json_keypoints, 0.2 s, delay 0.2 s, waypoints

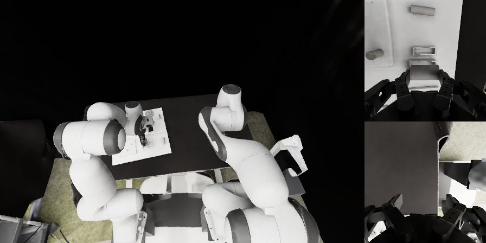R 323 -249 309, -2 0 -100, -100 0 2, 85. L 436 186 69, -12 -2 -99, -98 -16 13, 55. Camera -175 -33 1194, 55 -3 -83, -6 -100 -1
{"right": {"points": [325.4, -249.6, 429.3, 375.7, -248.9, 308.4, 270.8, -249.3, 310.2]}, "left": {"points": [450.9, 188.8, 188.1, 399.4, 180.1, 73.9, 472.5, 192.3, 64.4]}}

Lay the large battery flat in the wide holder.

{"left": {"points": [451.6, 188.4, 179.1, 419.3, 183.2, 62.3, 453.6, 188.9, 57.8]}}
